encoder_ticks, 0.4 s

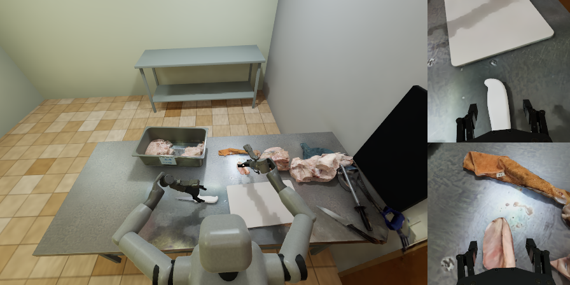R joints 62 36 -55 -72 64 55 -1, 664 -181 86, 64 31 -71, 43 -90 0, 72. L joints -60 54 62 -87 -36 10 -72, 429 104 89, -7 -79 -60, -98 16 -10, 69. Camera -113 27 1123, 69 0 -72, -4 -100 -3
2758,2462,1426,1233,2777,2669,2038,72,1362,2665,2757,1060,1639,2158,1224,69

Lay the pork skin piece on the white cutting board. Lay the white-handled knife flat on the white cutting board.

2761,2447,1415,1253,2770,2660,2044,72,1312,2651,2829,1113,1601,2193,1230,72
